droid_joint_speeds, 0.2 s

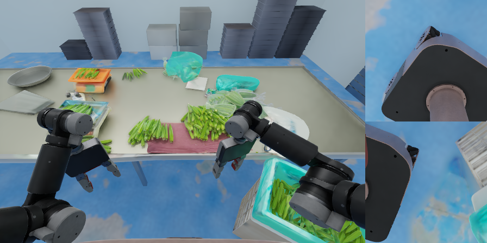R joints -48 108 -137 54 20 -95 -153, 443 -206 113, 0 1 -100, 34 -94 -1, 93. L joints -116 -107 103 -94 11 123 -47, 384 376 136, -1 0 -100, 53 -85 -1, 106. Torso joints 206. Base. Head 0 47. Camera 77 2 864, 69 1 -73, 1 -100 -1

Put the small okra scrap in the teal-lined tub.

[0.00, 0.00, 0.00, 0.00, 0.00, 0.00, 0.00, 0.11, 0.00, 0.00, 0.00, 0.00, 0.00, 0.00, 0.00, 0.00, 0.000, 0.047, -0.008, 0.01, 0.00, 0.00]
